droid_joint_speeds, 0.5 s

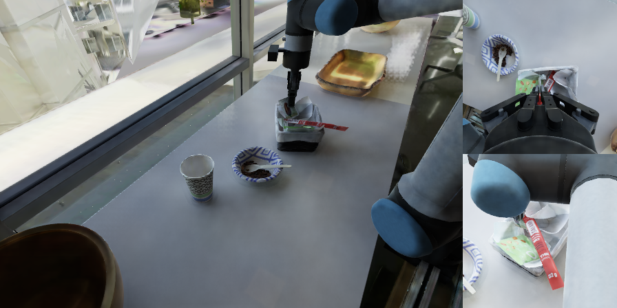R joints -204 -89 109 -104 -87 -56, 472 -49 157, -7 9 -99, 53 -84 -11, 4. Camera 106 576 561, 54 -52 -66, -72 -69 -4

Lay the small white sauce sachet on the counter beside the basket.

[-0.01, -0.02, -0.11, 0.13, 0.00, -0.01, 1.00]
